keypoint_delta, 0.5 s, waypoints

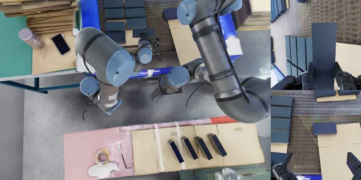R 274 617 616, -5 88 47, 99 -1 11, 87. L 59 915 557, 2 60 80, 3 80 -61, 35. Camera 1171, 0 98 17, 100 0 0

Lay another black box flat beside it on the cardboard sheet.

L466561528478471522480527479
